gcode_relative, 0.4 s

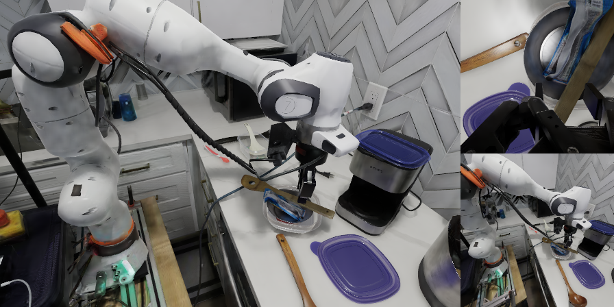R 484 -239 138, -2 0 -100, 62 78 -2, 48. Camera 119 -564 582, 36 74 -57, 90 -44 -2

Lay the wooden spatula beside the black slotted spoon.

G91 G1 X17.4 Y-11.2 Z-6.9 A1.1 B-1.2 C-8.4 S45.9
